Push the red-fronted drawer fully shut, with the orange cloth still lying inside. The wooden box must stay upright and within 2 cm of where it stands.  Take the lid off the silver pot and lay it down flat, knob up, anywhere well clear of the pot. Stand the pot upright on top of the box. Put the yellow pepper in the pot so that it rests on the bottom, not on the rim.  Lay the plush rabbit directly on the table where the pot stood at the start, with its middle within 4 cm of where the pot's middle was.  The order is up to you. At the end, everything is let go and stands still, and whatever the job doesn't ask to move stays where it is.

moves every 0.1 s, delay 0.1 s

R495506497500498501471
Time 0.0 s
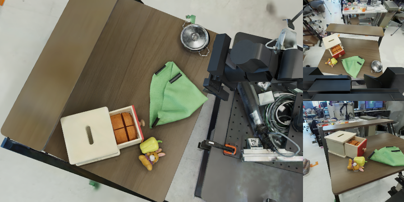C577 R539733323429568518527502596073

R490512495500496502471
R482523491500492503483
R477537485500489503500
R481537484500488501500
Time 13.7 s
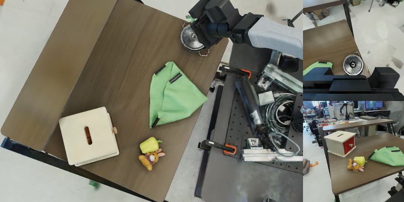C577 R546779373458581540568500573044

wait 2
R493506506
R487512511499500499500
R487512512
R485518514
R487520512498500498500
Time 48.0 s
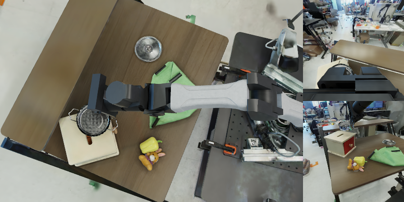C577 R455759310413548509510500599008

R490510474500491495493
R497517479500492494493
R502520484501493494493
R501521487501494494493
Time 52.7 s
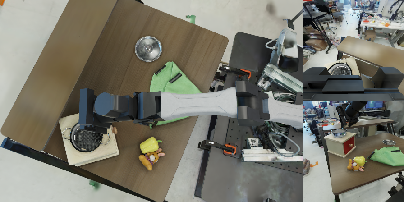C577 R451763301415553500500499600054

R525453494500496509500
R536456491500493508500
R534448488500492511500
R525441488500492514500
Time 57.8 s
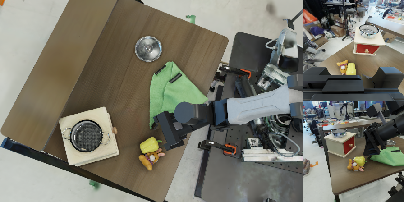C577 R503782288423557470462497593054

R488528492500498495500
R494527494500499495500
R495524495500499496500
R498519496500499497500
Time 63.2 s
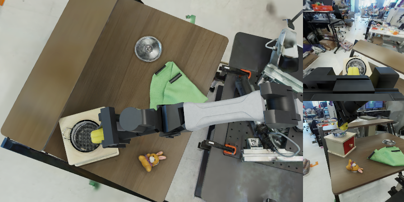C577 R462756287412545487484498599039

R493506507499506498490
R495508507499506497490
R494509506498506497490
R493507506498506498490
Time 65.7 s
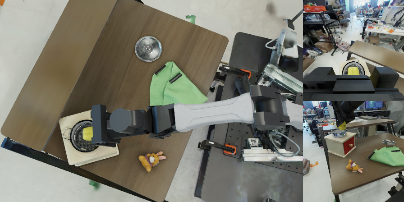C577 R457758288411546493492500600039

R477503499501500499490
R475507499501499498490
R484515500501499495490
R494522500501500494490
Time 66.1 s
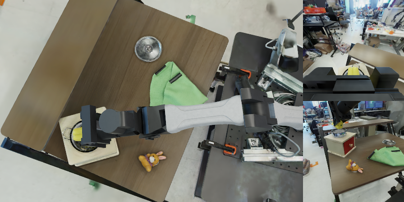C577 R449758288411544493492500600039

R501520499501499494490
R502518499501499495490
R500513501501499497490
R499508500
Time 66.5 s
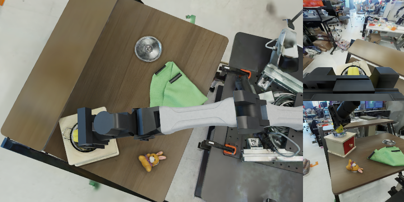C577 R449764288414550493492500600039

R498506500500499499490
R498507499
R499509499
R499511499501499498490
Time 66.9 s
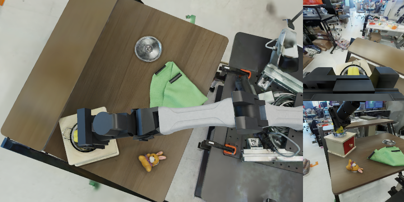C577 R449766288414551493492500600039

R499510499
R499509499
R500506500
R499502499
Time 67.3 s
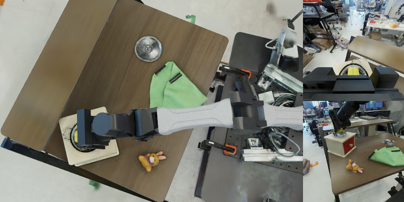C577 R449768288415552493492500600039

hold
hold
hold
R499500500500499500519
R499500500500499500519
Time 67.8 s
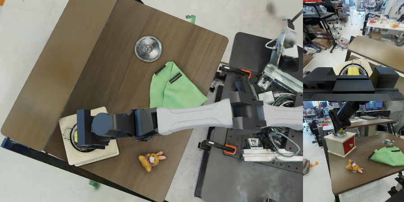C577 R449769288415552493492500600040

R500500500500499500516
hold
hold
hold
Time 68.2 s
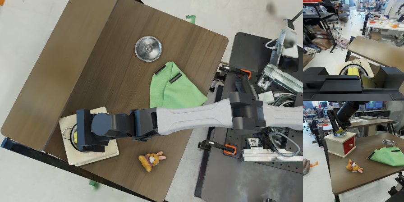C577 R449768288415552493492500600057

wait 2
R500491500500500502500
R500481500500500504500
R499466499500500506500
R499451499499500509500
R507439498499499510500
R515428497500497511500
R514430497500497511500
R520438494500495510500
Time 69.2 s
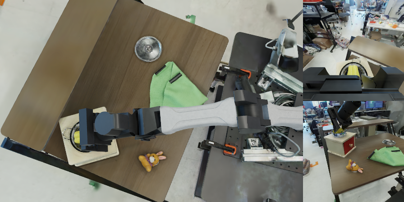C577 R452764288415553493491500600057

R529454492500494507500
R539470491501493502500
R541474489501492501500
R540471487501491503500
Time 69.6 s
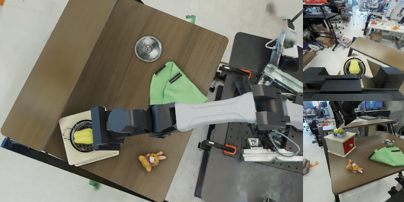C577 R462759288417554490487499599057

R541468484501490503500
R527465485501492506500
R526470484501491506500
R531481484501490504500
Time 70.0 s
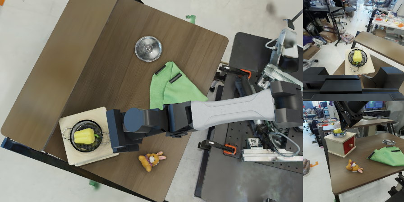C577 R473758286420559485480498598057

R540491484502489500500
R528486486501492502500
R524489486501492503500
R527494487501491503500
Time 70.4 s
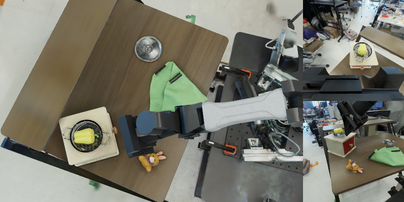C577 R483762283425563481473497596057

R534503487501490501500
R523496488500492503500
R518496487500492504500
R517497487500491505500
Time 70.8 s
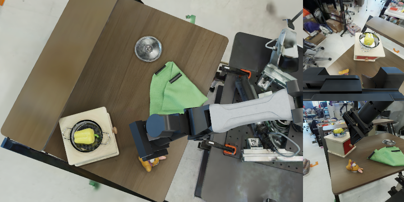C577 R493769282431569477466498594057

R521502487500491504500
R516497488500492504500
R511494488500493505500
R507490489500494507500
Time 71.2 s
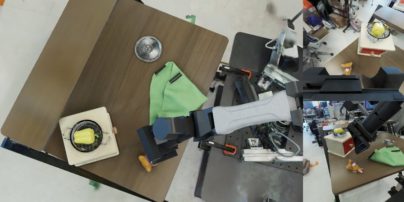C577 R501777280437573474460499592057

R508491489500494507500
R508490490499494506500
R505487490499495507500
R501483491499496508500
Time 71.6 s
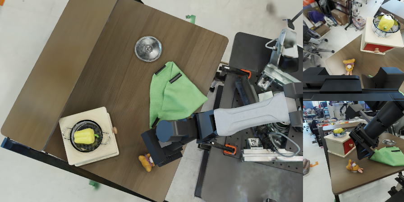C577 R505781279440575472456499590057

R500482491499497508500
R500482491499497508500
R501483492499496507500
R502485492499496507500
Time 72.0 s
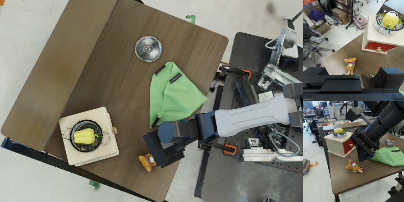C577 R506783279441575471455499589057

R501484492498497507500
R500483492498497507500
R498480492498498507500
R496478492498498508500
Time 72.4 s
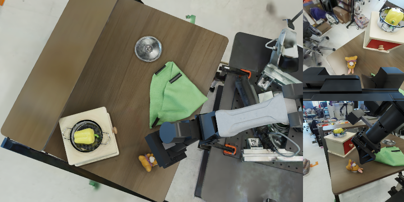C577 R508785279442576470454499589057

R496479493498498508500
R496478493498498508500
R496479493499498508500
R495481494499498507500
R496487495499499505500
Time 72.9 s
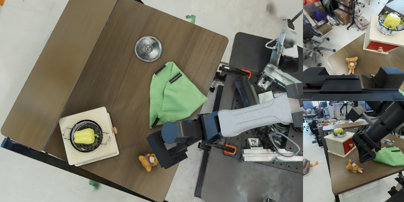C577 R507781278440573469453498588057

R499496499
R502503501
R503504501
R502503501
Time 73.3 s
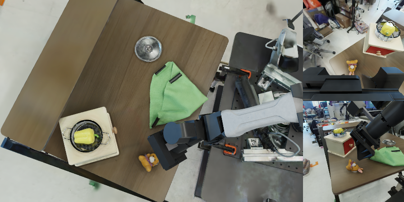C577 R506779277437571468452497588057

R501502501
R501502501
R501502501
R501502501
R501502501
R501502501
hold
R501502501
R501502500
R501502501
R497511498500500497511
R493521495501499495511
R489532493501499494507
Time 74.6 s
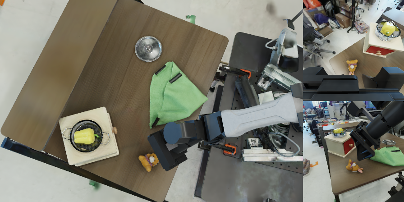C577 R506779277437571468452497588065

R487536491501499493500
R489531491501498494500
R488523491501499496500
R488517492
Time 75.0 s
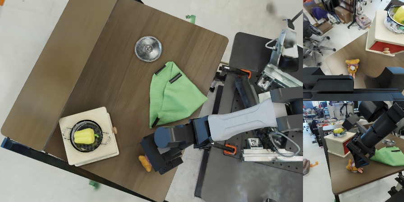C577 R504789275443576468451500587069

R489516493500499498500
R491516494
R491514494
R492513494500499499500
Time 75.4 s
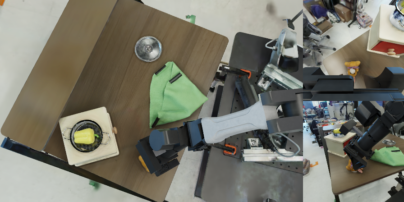C577 R502793274445577468451500587069

R491512494
R491512493500499499500
R492511493
R493509494
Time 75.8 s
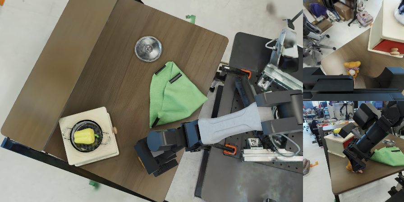C577 R501796274446578468451501587069

R494507495
R494506495
R494506495
R495506495
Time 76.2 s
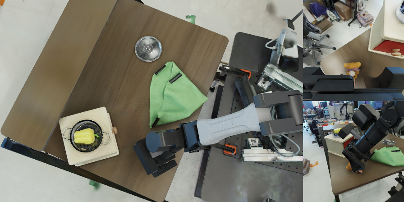C577 R501796274446578468450501587069

R496506495
R497505496
R498503498
R497500499
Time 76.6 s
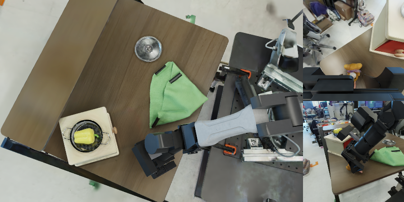C577 R500798273447578468450501586069

R497499500
R497498500
hold
hold
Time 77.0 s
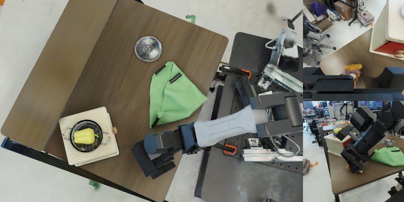C577 R500798272447578468450501586069

hold
R500500500500500500460
R500500500500500500460
R500500500500500500469
R500500500500500500490
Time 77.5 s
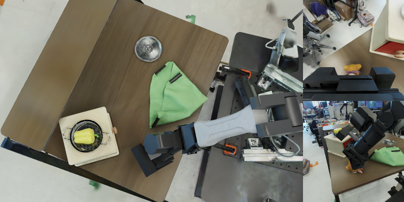C577 R500798272447578468450501586032

R500500500500500500493
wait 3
R497491500500500502506
R495481500499500504500
R498466510499504506500
R501451519499507507500
R509439536500512507500
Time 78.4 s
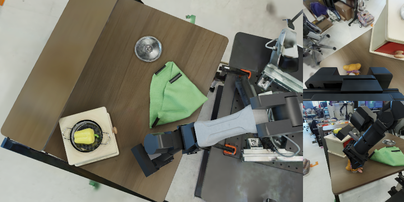C577 R499796272446578468450501586028

R518434550500517506500
R523451559501519503500
R527472559502519499500
R530489554502517497500
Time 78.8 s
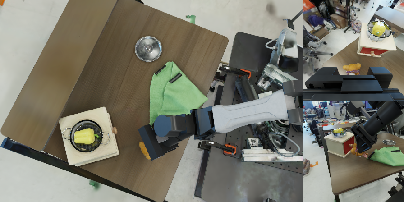C577 R501778284434571474461498592028

R528499537501512495500
R527499537501512496500
R524495540501512498500
R525494548501514500500
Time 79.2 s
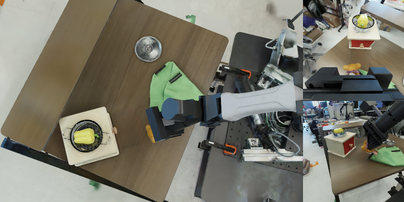C577 R506778295434573481471498596028

R520492540501512501500
R519492539501511501500
R517492539502511502500
R520492545502512503500
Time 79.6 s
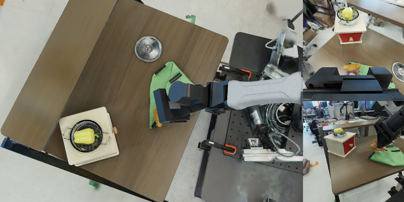C577 R512779307434574488481499598028

R516491538502510503500
R515490538502510504500
R515490539503510504500
R518491544503511504500
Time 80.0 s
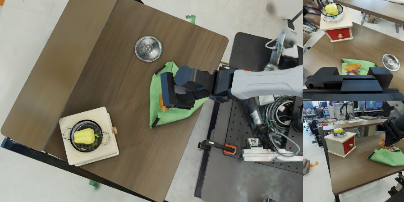C577 R516780318434575495492499600028

R515491536503509504500
R515490536503508504500
R516490537503508504500
R518490543503509504500
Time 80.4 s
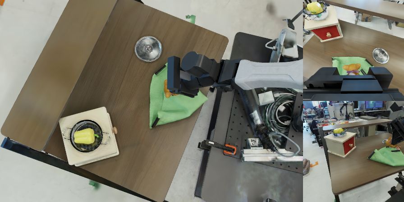C577 R520781329433575503503499600028

R516490535503507504500
R516491534503507504500
R516492533503506504500
R518493539503508504500
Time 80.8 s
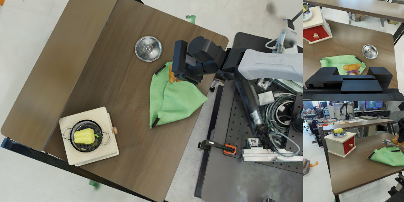C577 R524781341433574510513499599028

R516493533503506503500
R517495533503506502500
R516497533503506502500
R517498539503508502500
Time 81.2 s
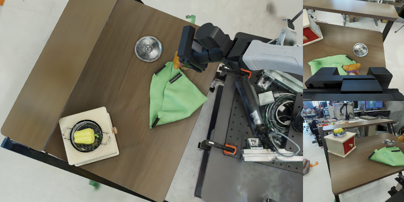C577 R529780352433572517522498597028

R514498533503507502500
R514502534502507501500
R513504536501506501500
R512505540501507501500
